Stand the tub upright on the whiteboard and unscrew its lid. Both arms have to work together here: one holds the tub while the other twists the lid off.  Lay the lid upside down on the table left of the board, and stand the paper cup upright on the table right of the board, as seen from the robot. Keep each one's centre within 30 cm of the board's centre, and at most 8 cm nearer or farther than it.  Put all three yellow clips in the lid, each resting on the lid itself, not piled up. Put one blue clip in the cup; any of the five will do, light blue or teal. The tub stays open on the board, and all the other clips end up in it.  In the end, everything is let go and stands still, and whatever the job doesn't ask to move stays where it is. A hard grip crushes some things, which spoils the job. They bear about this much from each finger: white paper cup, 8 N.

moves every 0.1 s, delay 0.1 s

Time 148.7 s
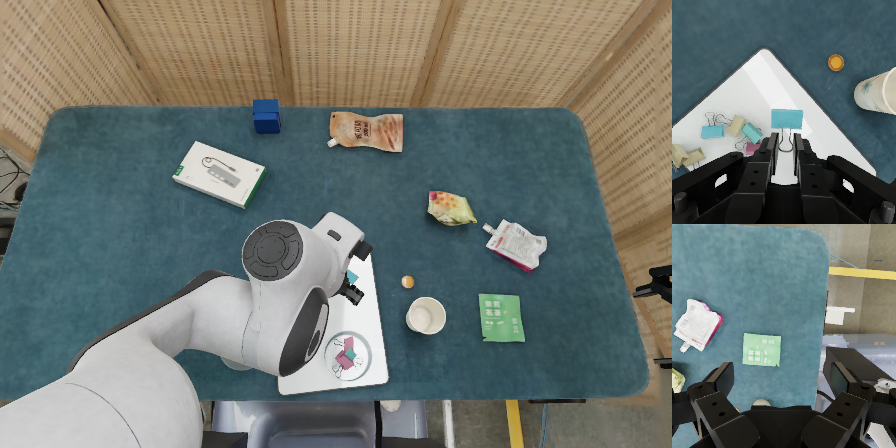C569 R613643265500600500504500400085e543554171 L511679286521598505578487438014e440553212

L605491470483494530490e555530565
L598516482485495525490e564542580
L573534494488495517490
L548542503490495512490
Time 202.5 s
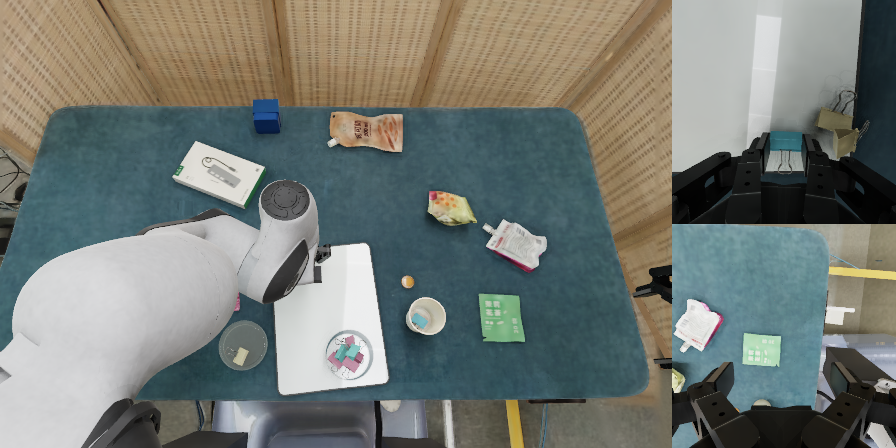C569 R613643265500600500504500400085e543554171 L483710308501600500400501495028e447564237

L500505501500500501472
L499505500499500501472
L499505500
L499505499
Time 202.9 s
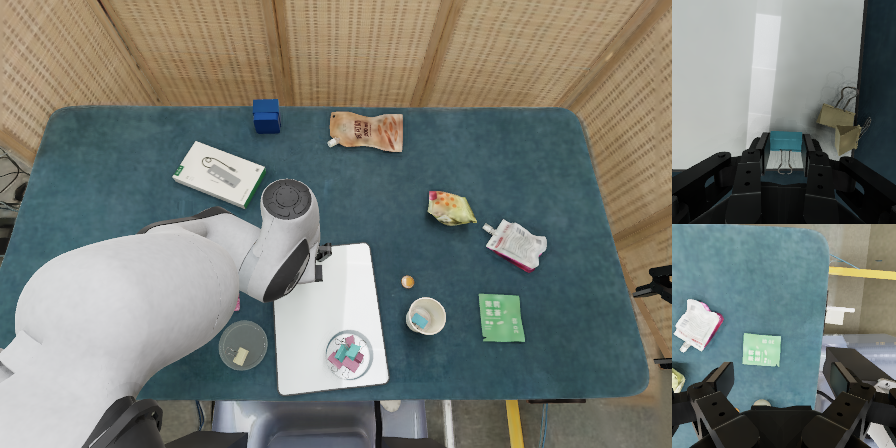C569 R613643265500600500504500400085e543554171 L484710309500600501400501495028e446564237

L499505499
L499505499
L499505499
L499505499
L499505499
L499505498
L499505498
L499505498
L499505498
L499505498
L499487498
L499470497
L504444485499507500490
L508420471499514501490
L517426446499527501490
L521442423500537501490
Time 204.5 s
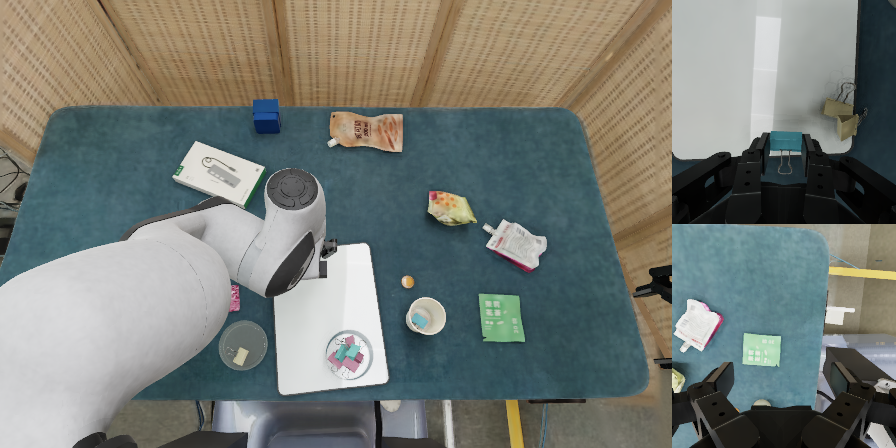C569 R613643265500600500504500400085e543554171 L488697306501600501400501505028e444559229

L524466402499546501490
L525484390499551501490
L524492392499551501490
L523493399499549500490
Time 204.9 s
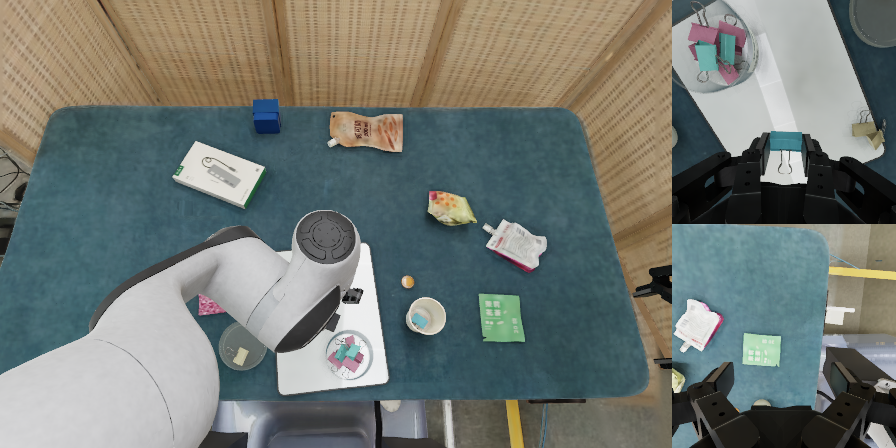C569 R613643265500600500504500400085e543554171 L500690279500600500413500550028e440553213

L517492421500540499490
L511492440500531499490
L502494465500519498490
L496497481500511498490
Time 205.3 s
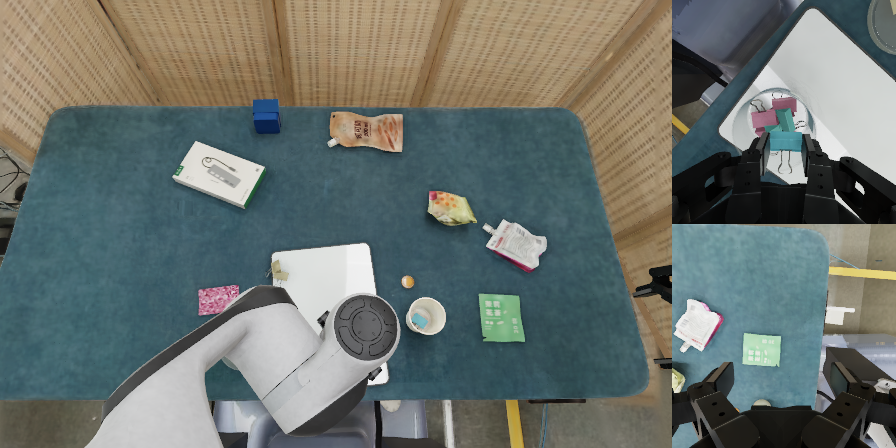C569 R613643265500600500504500400085e543554171 L507689259499600500435499576028e438552204

L492509491500506498490
L492520494500504498490
L493526494499503499490
L494529495499503499490
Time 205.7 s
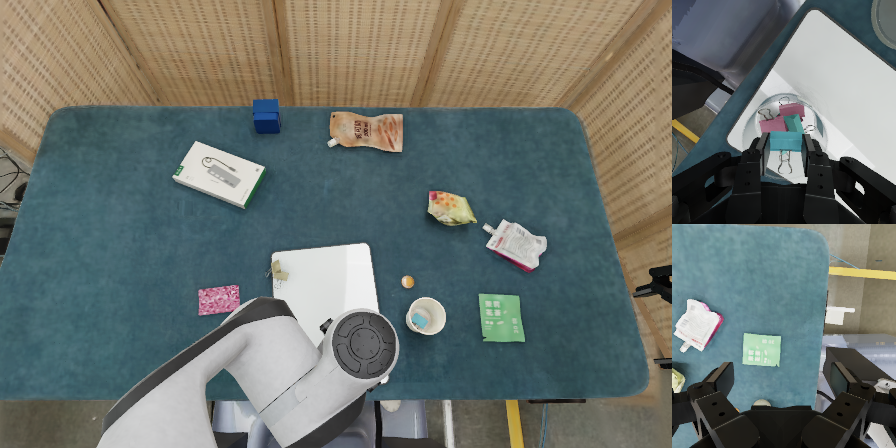C569 R613643265500600500504500400085e543554171 L506693258500600501437499578028e439552204

L495522497
L495513498
L494505499
L495500500
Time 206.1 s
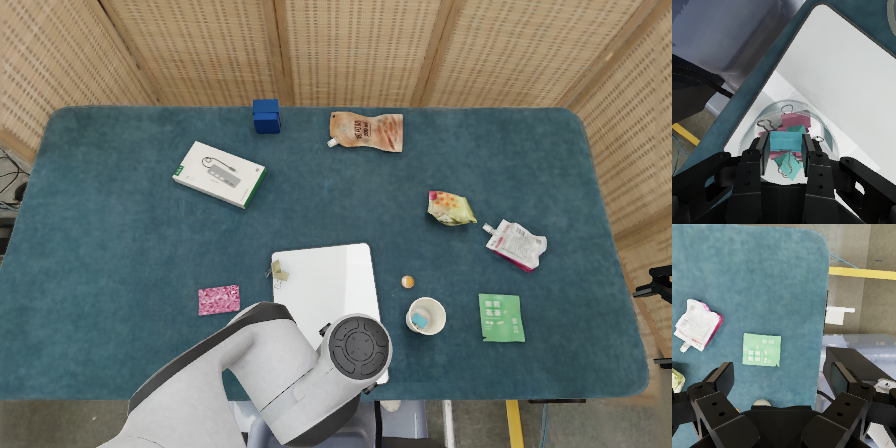C569 R613643265500600500504500400085e543554171 L506698257501600500438500578028e442553208

L495498500
L495498500
L494499500
L494499500
